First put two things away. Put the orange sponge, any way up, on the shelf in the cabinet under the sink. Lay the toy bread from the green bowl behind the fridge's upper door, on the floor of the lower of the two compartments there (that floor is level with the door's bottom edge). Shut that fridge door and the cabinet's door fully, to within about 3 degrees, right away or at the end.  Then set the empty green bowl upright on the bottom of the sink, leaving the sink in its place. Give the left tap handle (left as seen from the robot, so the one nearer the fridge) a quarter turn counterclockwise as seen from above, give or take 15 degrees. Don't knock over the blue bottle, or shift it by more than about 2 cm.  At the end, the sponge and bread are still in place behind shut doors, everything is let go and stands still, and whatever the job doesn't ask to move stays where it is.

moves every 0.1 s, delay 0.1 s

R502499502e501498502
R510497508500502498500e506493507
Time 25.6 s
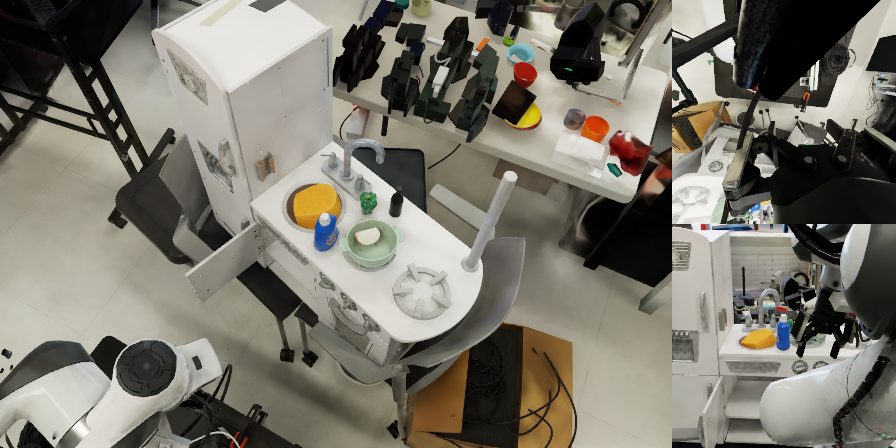C559 R428751302481597515406477526089e366673199

R521493518500505497500e512485516
R534488531500509494500e520476528
R547483544499511492500e530468542
R558482558498513490500e538461557
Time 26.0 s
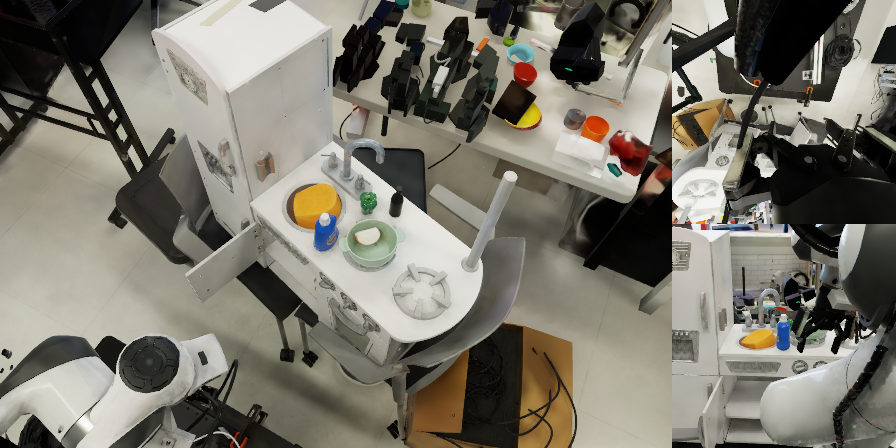C559 R434749308486597519407480532089e370669204

R566483571497514489500e545459572
R571487584498515488500e549460586
R573493597498515487500e552465598
R571500608499514486500e552473607
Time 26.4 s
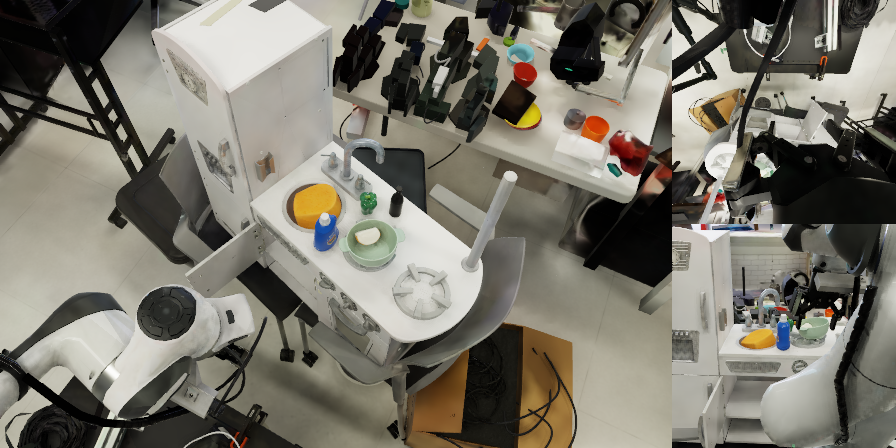C559 R452743329500597522412490546089e380660221

R567507617501513486500e550484613
R560514624503512486500e547496616
R543513591502508491500e533501587
R536518592503507491500e531510585
